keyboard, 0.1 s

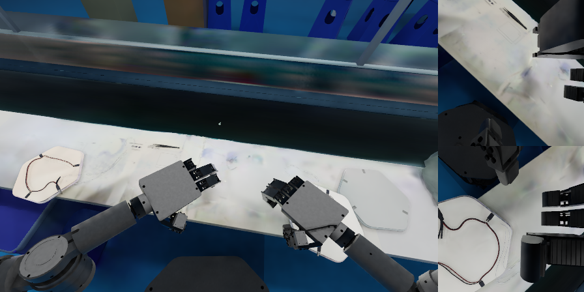R 189 527 123, -6 100 2, 17 3 -99, 50, tips -60 -62 140, -71 -119 138, -47 -137 136, -6 -90 64. L -78 494 156, -11 99 -4, 45 9 89, 124, tips -62 48 146, -90 184 128, -71 215 121, -11 105 32. Camera 623, 1 83 56, 100 -1 0

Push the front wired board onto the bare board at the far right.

R> d1 f7 s1 z2 L> a18 f2 w3 q1
